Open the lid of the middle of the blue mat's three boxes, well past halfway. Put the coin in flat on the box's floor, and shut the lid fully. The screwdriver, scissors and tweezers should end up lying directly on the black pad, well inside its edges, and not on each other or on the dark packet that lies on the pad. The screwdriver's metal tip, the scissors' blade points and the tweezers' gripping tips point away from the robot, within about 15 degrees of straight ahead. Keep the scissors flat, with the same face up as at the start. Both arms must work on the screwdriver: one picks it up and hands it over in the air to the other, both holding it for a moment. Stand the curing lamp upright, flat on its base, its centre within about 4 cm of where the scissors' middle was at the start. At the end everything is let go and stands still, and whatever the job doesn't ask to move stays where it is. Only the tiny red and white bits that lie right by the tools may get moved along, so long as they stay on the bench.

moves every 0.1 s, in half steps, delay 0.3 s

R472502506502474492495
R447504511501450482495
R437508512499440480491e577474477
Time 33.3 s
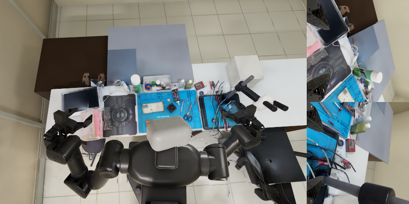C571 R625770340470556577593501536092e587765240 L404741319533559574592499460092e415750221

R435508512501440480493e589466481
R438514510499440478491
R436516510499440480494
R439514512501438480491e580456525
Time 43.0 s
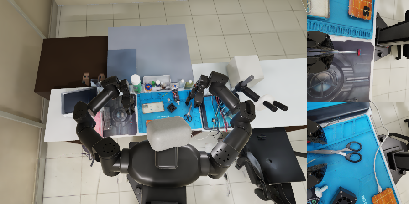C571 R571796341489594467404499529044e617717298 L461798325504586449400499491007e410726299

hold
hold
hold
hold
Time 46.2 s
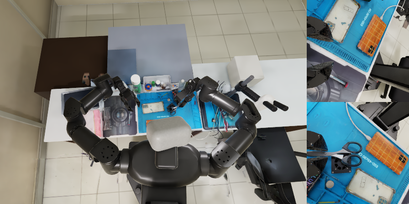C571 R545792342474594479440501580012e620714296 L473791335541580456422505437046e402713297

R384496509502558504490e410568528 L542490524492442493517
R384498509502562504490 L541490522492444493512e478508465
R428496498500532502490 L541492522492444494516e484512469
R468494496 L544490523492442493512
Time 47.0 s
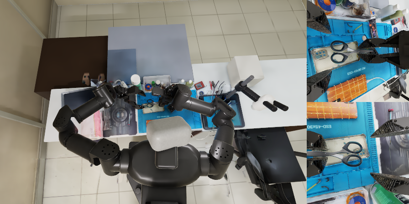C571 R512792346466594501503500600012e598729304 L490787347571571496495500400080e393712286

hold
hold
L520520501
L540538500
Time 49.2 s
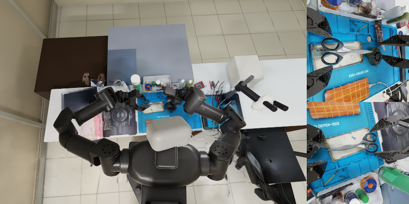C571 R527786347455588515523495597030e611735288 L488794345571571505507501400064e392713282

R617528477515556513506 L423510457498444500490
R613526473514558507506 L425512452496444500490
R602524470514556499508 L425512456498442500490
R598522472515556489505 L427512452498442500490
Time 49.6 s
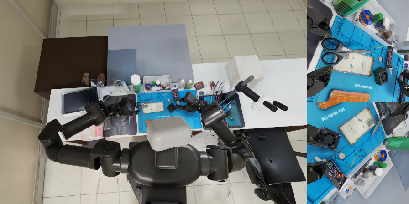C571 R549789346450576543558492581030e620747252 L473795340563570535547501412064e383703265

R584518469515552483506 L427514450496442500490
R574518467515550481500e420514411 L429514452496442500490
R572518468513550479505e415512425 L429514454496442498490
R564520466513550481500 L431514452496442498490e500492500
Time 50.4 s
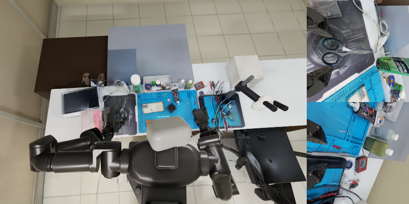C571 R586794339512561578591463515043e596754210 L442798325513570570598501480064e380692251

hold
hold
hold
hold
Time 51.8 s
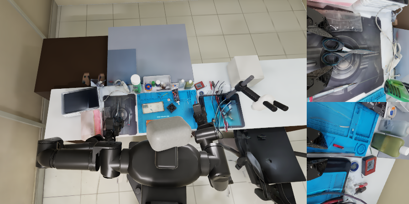C571 R588803346517568572592463514020e593760223 L435807321500571571600500500064e381700253

R504500502500500500489
R502500500500500500492
R504500500500500500492
R504500500500500498492
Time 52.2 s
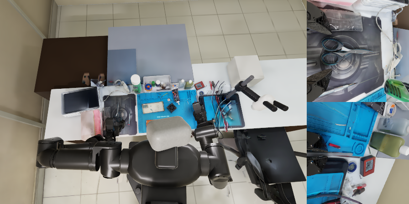C571 R588804348516567572592463514009e593761225 L435807321500570571600500500076e381700254

hold
hold
hold
hold
R500470500 L502462498500502500500
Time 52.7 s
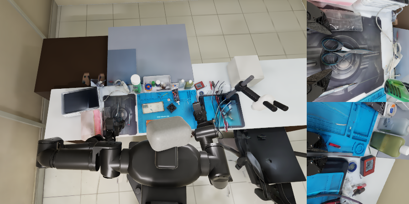C571 R588804348517567572592462514009e593761226 L435807321500570571600500500076e381699253

R500438500 L506424496500504500500
R476418507500490504493 L539424518500528502493
R457418511498480506492 L568448534500552502493
R418448509496460508492 L573460550502560502487
R390476509493446510492 L573470552502560502490
R382498499489442511493 L573472554504560502486
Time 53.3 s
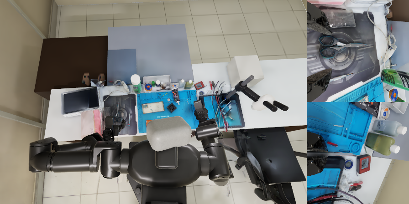C571 R586795347513570570591464519009e597761231 L441797320510572568599500485073e380690250

R386496503491442511492 L575474553504562502490
R386500499489442511493 L576474555504562502487
R388498501487442509493 L576472557504560502491
R386498501489442511493 L578472555504560500487
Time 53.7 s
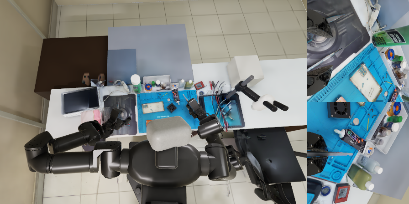C571 R564791348481574564580474554009e609756242 L457793327539573556583500444059e380688252

R386496503489442511493e509474588 L582472557504560500491
R388502499487442509493 L580474555502560500487
R386498503489442511493 L584472555502560500491
R384500501489442511493 L581474553502560500487e558594589
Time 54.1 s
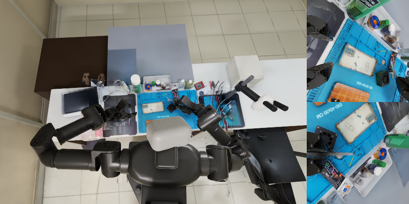C571 R540791347451576542552487584009e617749257 L472790335559574533549500413045e382699262

R386502501489442511493 L583476549502560498490e572586594
R432500502494466506493 L554484535502532496494
R482500507498492500493 L521490519502508498500
L502496504
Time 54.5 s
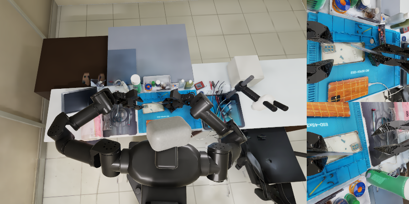C571 R516791345433574510512498599009e613745275 L487786343566575503505499400031e390715278

L502498502
L502498502
L502498502
L502498502
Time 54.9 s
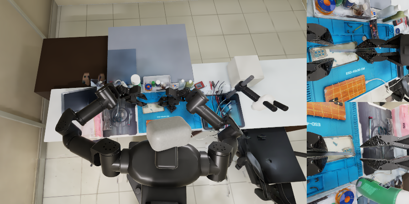C571 R511791346432573502504500600009e609744282 L491785346567574497496500400028e395720284

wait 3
L520520501
L538542500
L538542494
L526532492
L512516499500498500472
L504508498500498500472
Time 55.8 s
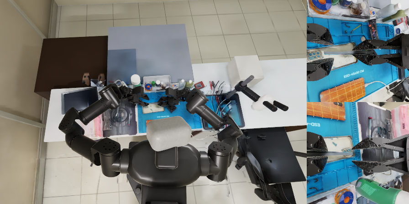C571 R510791346432573502503500600009e609744282 L496789347567574498496501400028e397723286

L500502498498500500481
L500502500500500500493
L500502500500500500493
L500502500500500500494
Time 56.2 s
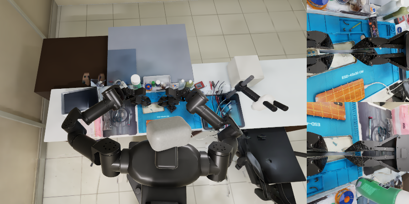C571 R510791346432573502503500600009e609744282 L498792346567574498496500400007e399725286

R500500500500500500517 L498500500
R500500500500500500517
R518480499502498498519 L498500500500500500495
R538462498502496496511
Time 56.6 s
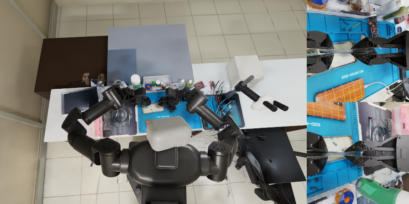C571 R510791346432573502503500600009e609744282 L498792346567574498496500400006e399725287

R552480499507478488516 L463502492500492500500
R500500500500500500513 L500500500500500500500
R500500500500500500509 L500500500500500500500
R501494490502490500500 L510492497
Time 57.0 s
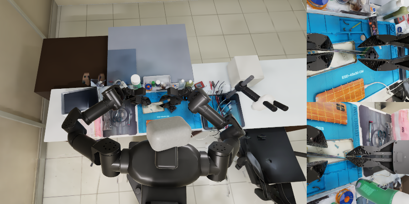C571 R514787345433574499498499600029e612742282 L497792346567574498497500400000e399725286

R514498507 L492500500
R506504504
R504504502
R504504502
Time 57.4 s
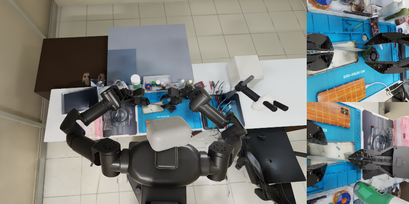C571 R515785344433575498494498600039e613740283 L496792346567574499498500400000e398724285

R504504504
R504502504
hold
hold
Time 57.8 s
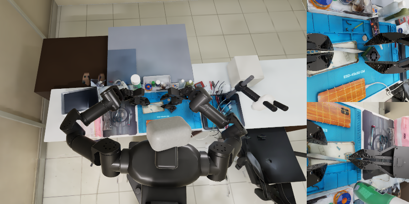C571 R515786344434575498494498600039e613740283 L496792346567574499498500400000e398724285

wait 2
R524504495503480488532 L520506501500504498514
R545510489509458475532 L538514502500506498510
R556510495510450469524 L548518499500508498516
R556510493510448469509 L548518501498508498510
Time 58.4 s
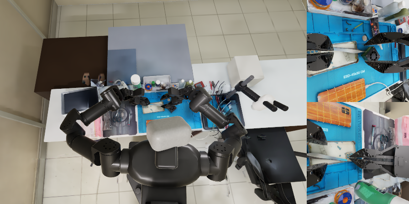C571 R516786344435576496491498600043e613739284 L497792346568574499498500400001e398725285

R556510493510448469500 L544520501498506498513
R556510493510450469500 L540522502500506498509
R548528493509464477500 L528524500500504498506
R542548493505478486500 L520526499
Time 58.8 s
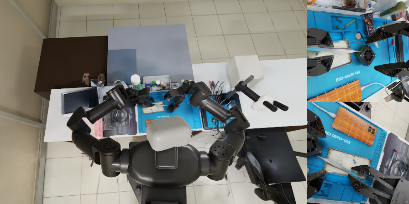C571 R527788341456588482455497589071e614731291 L506795347569573495493500400017e404729289

R528538492500490492500 L508518500
R510514495 L502508496
Le502508494
Le502508494
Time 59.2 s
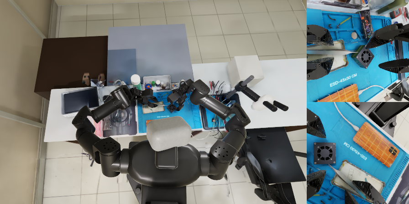C571 R536794340474594478436500577071e614727294 L511799347569572494491500400024e408732292

hold
hold
hold
hold
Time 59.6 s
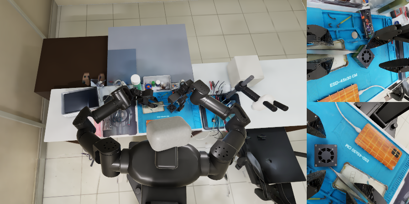C571 R537795340475594478435501576071e614727294 L511800347569572494491500400024e409733291

hold
hold
hold
hold
L500504500
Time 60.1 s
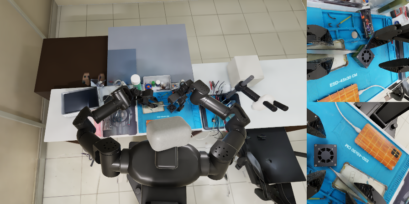C571 R537795340475594478435501576071e614727294 L511800347569572494491500400024e409733291

L500506500
L500506500
L502506500
L502506500
L500506500
L500506500
L500506500
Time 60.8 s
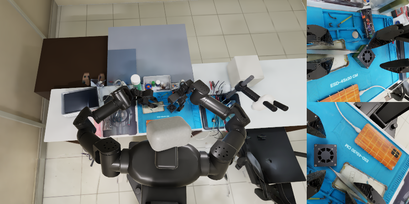C571 R537795340475594478435501576071e614727294 L511801347569572494491500400024e409734291

L500508498
L500506500
L500506500
L502506500
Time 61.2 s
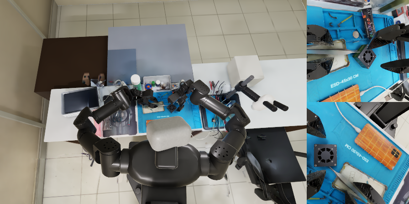C571 R537795340475594478435501576071e614727294 L511802347569572494491500400024e409734291

L500506500
L500506500
L500506500
L502508500
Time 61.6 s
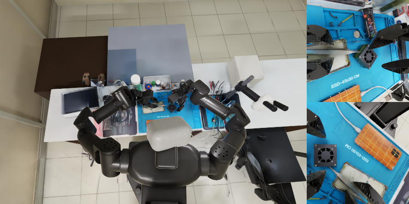C571 R537795340475594478435501576071e614727294 L511803347569572494491500400024e409734291

L502506500
L500506500
L500506500
L500508500
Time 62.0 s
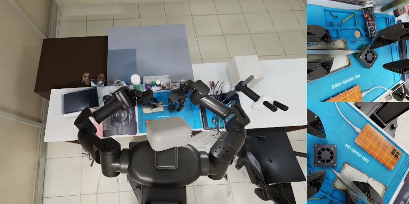C571 R537795340475594478435501576071e614727294 L511804347569572493491500400024e410735291

L500506500
L500506500
L500504500500500500476
L500504500500500502476
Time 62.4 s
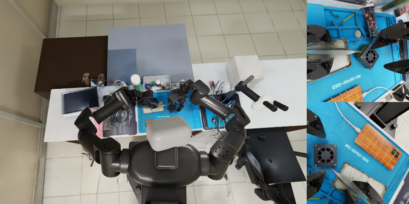C571 R537795340475594478435501576071e614727294 L511805347569572493491500400024e410735291

L500502500500500502484
L500502500500500500490
L500500500500500500490
L500500500500500500490
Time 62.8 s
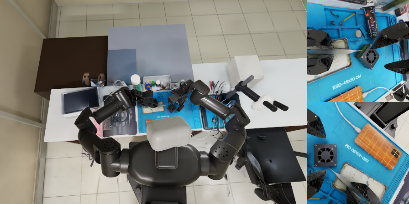C571 R537795340475594478435501576071e614727294 L511805347569572493491500400011e410735291

L480476501
L460452504
L427446511502490500490
L404452510502480500490
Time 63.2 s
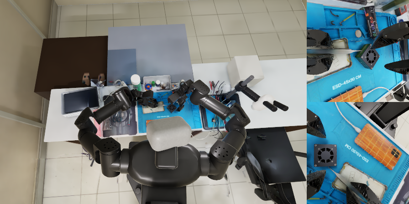C571 R537795340475594478435501576071e614727294 L511805346569572493490499400011e409734290

L404478496500460504490
L419494487500444504490
L432504470498442502490e447474413
L432506472498442502490e455470421
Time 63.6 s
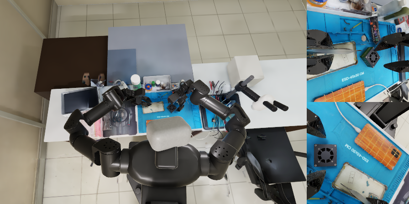C571 R537795340475594478435501576071e614727294 L497796348570572501502500400011e399727283

L436504472498440502490
L434504472498440504490
L436504472498442502490
L436506472498442502490
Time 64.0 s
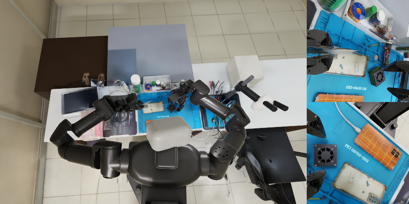C571 R537795340475594478435501576071e614727294 L483796345562573530545499411011e389720269

L434510472496442502490
L438510470496442502490
L438510468496442502490
L442510465496442500490
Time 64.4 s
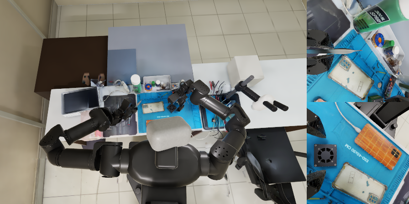C571 R537795340475594478435501576071e614727294 L470796341541573554580500439011e383710260

L442510467496442500490
L444510467496440500490
L473506478498466498490
L501504488498492496490
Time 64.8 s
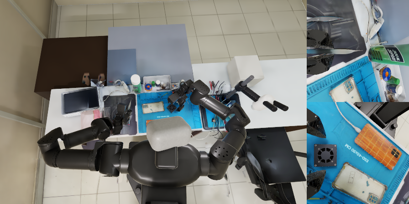C571 R537795340475594478435501576071e614727294 L456798336513574566598501480011e382706258

Le501506490
Le502506492
hold
L502498502
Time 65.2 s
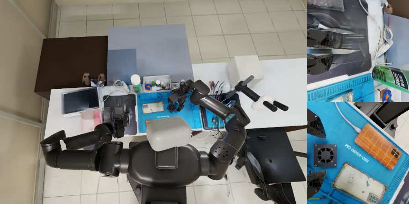C571 R537795340475594478435501576071e614727294 L450799333500576566600500500011e382709256

hold
hold
hold
hold
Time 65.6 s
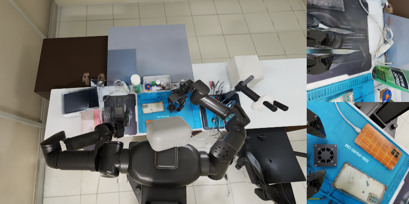C571 R537795340475594478435501576071e614727294 L450799333500576566600500500011e382710255

hold
R496526500500502502500 L500522500
R490554501502504504500 L500544502
R494554496 L498544496
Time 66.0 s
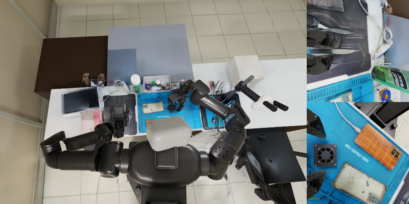C571 R537795340475594478435501576071e614728294 L450799333500575566600500500011e383711255

R496536492 L498530496
R498516498500500500471 L500514498500500500514
R500508498500500500471 L500508498500500500513
R500502500500502500477 L500504498500500500511
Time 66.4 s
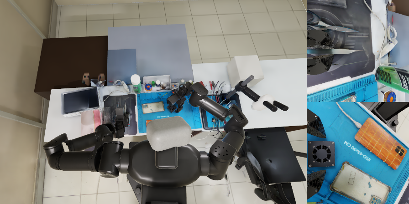C571 R535803340473594479436499577071e613730293 L450805333500575566600500500011e384715253

R502502500500502500487
R502502500500500500487
R500502500500500500487
hold
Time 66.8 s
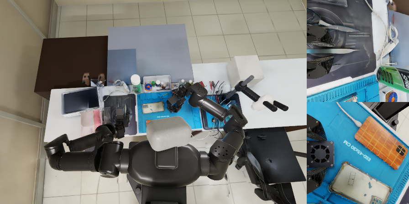C571 R535804339473594479437499577056e613730293 L450806333500575566600500500022e384716253

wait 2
R510470499500506500490 L502464498
R520438497500510500490 L504428496500502502500
R556448495500530500490 L523430521501526510500
R590476491502550500490 L542454537501548516500
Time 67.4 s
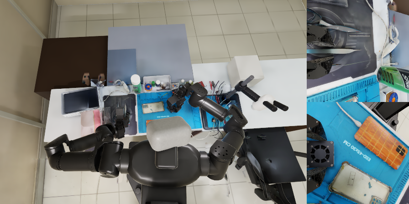C571 R535803339473594479437499578056e614730292 L450805333500575566600500500023e384716253

R613500481500558500490 L547470555505554518505
R609500477500556502490 L548482557505554518505
R589516483500548500490 L550488557503554518505
R569530486500536500490 L550486559503552518500
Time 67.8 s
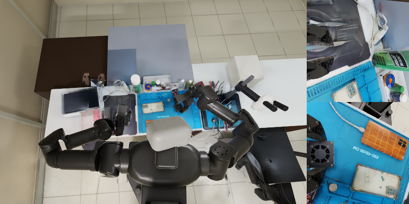C571 R549797338468594487461500592056e624726283 L457796335509577563597507477023e383710258

R529534488498516500490 L552486557503554518500
R512534493e495518488 L553486555503554518500
R496518498500500502516e494518494 L553488553503554518505e540534568
R498506496500500502516 L555490551503554518505e536514572
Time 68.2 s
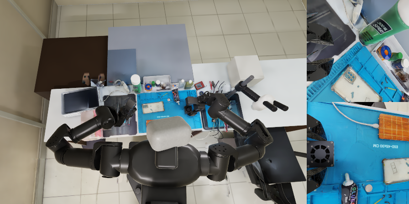C571 R565801335466594498491499600056e634722269 L467796344523579556578519441028e388721265

R498502498500500500513 L555492547501554518506
R498498502500500500506 L553496545501556518500
R498496502 L542520537501538514500
R498496502 L528544528500518508500
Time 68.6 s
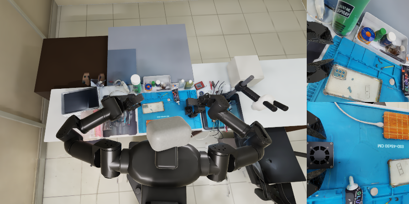C571 R566805335466594498492500600068e634724268 L477794354534582546546528416032e395726278

L515534509498508504500
L502510504
L500496504
L498498504
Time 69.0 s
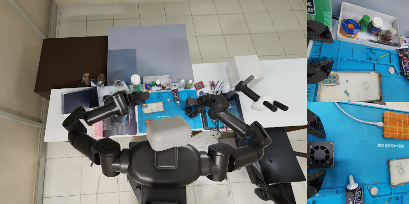C571 R566805335466594498492500600071e634724268 L485799361537585538523531408035e400724288

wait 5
R502466500 L520508503
R504434500 L540516506
R518412499 L548520503
R532412492 L542522505
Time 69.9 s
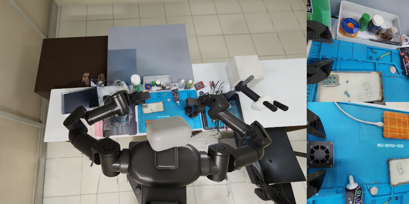C571 R566803335465594497492500600071e634723268 L486800361536585537522531408035e401725290

R553416485 L522524503
R565420480 L508524500
R543454487 L500516498
R516488495 L502506498
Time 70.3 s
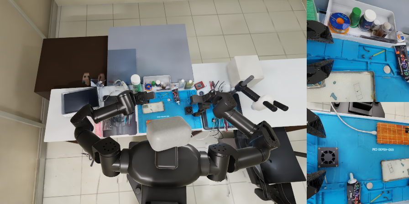C571 R570787333465594497492500600071e638715265 L494803362537585538522532408035e407729293

R498502494 L502502498
hold
hold
hold
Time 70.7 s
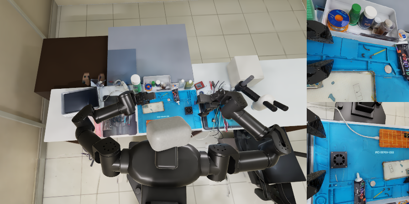C571 R577779331465594498492499600071e642707260 L494805363536585538522531408035e408730293

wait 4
L498498508
L499496518
L497490518
L499484512
L499478510
L499474512
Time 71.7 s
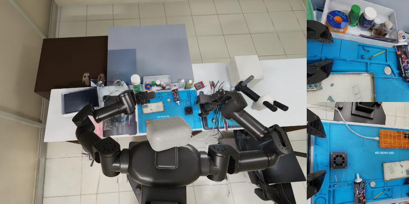C571 R577779331466594498492500600071e642707260 L494805364537585537522531407035e409730294

L499474516
L497474520
L496466530
L494460540
